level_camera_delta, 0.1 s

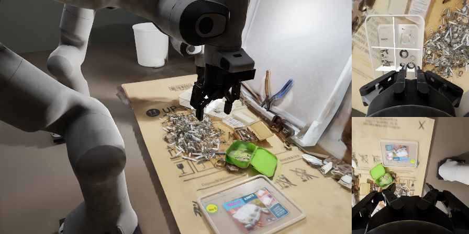R 108 345 570, -3 100 -1, -90 -3 -44, 85. L 138 545 1129, 0 100 1, -58 1 -82, 22. Camera 647, 0 53 85, 100 0 0

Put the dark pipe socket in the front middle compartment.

L507526511500501501478
